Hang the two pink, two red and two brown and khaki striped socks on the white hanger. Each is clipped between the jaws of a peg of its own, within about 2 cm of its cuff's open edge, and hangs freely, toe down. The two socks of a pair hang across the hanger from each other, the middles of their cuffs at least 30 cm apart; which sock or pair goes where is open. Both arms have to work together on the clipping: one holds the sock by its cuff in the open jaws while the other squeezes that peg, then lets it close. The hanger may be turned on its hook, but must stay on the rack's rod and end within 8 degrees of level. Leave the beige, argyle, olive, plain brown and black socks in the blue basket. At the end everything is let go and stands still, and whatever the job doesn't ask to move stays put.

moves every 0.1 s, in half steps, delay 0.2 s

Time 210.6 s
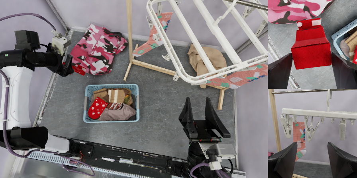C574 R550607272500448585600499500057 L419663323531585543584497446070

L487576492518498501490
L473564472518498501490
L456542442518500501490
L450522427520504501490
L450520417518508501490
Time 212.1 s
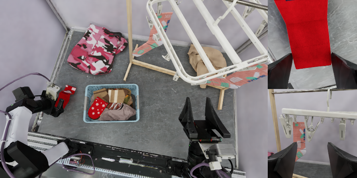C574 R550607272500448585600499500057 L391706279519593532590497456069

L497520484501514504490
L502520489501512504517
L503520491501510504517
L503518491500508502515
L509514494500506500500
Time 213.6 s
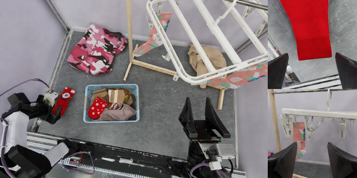C574 R550607272500448585600499500057 L387703274515594530587503450085

L581482613513496482500
L582492631517492481500
L575492642521488482500
L559486628524486486500
L546480612524488486500
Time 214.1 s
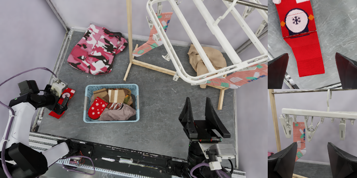C574 R550607272500448585600499500057 L399701288521593531584500445085

L527478579518488489500
L515478554515490492500
L510478537511494492500
L511478529509496494500
L510480527509498494500
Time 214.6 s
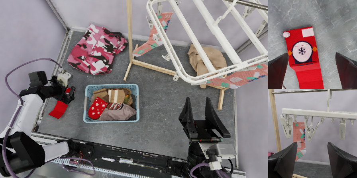C574 R550607272500448585600499500057 L405702300523589539586500449085

L510480527509498494500
L508482523507498495500
L506488515505500495500
L505496505
hold
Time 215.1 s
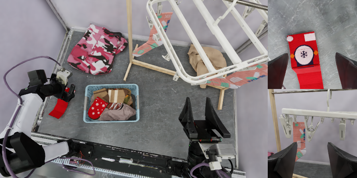C574 R550607272500448585600499500057 L405699304524587542587500450085

L502504498
hold
hold
hold
hold
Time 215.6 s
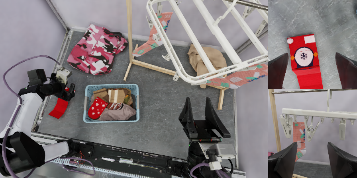C574 R550607272500448585600499500057 L406699304525587543587499450085

hold
R501494518 L485518506485490508500
R500486536 L472536517470480515500
R500480549 L463546520461474520500
R498468551 L458548513457470523500
R497462545507494503500 L465528494467476522500
R496458541509494505500 L473512484478482516500
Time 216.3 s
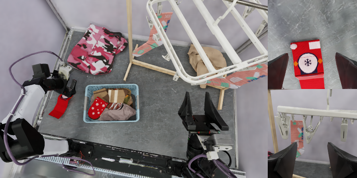C574 R550608278501450587600498498057 L404704309520592534589497455085

R498458537509494505500 L481512481488488512500
R497456533509494505500 L485520482491492509500
R499462518509494505500 L488532486493494507500
R499468506509494505500 L490542485493496507500
R500476498509496505500 L491538481493496505500
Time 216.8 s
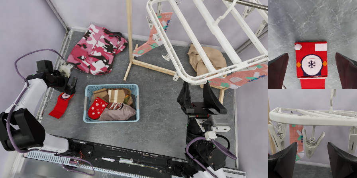C574 R550606288500451587600497498057 L402708310513595528592498462085

R501478496509496505500 L491526483493496507500
R503478495507498503500 L490514485495496507500
R503480495507498503500 L490510487495496507500
R503482495507498503500 L490510485495496505500
R501486496 L491512483493496505500
